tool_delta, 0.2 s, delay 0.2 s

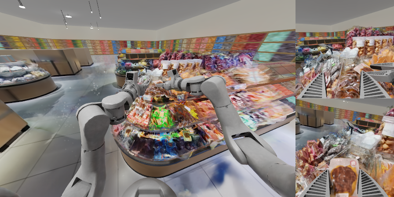R 111 277 659, -38 34 86, 88 -16 45, 64. L -34 214 537, 22 10 97, 98 0 -22, 78. Base. Camera 1551, 0 55 84, 100 -1 0

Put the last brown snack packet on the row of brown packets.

R496502515500500500498 L500500500500500500502 B500500500
